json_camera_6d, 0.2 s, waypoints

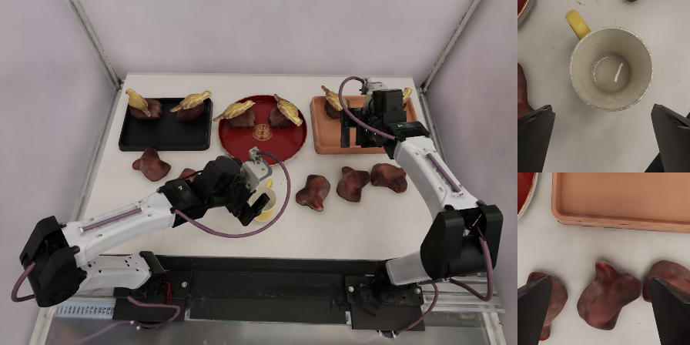R 278 -98 931, -6 -24 97, 100 -7 5, 87. L -24 68 885, 61 -4 79, 57 71 -40, 86. Camera 939, -1 -50 -87
{"right": {"position": [0.278, -0.098, 0.931], "rotation": [-0.058, -0.969, -0.242, 0.996, -0.071, 0.048], "gripper": 0.087}, "left": {"position": [-0.024, 0.068, 0.885], "rotation": [0.551, -0.698, -0.458, 0.574, 0.715, -0.400], "gripper": 0.086}}

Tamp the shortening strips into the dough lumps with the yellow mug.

{"right": {"position": [0.270, -0.093, 0.932], "rotation": [-0.106, -0.961, -0.254, 0.990, -0.125, 0.059], "gripper": 0.087}, "left": {"position": [-0.020, 0.070, 0.885], "rotation": [0.513, -0.711, -0.481, 0.588, 0.699, -0.407], "gripper": 0.087}}
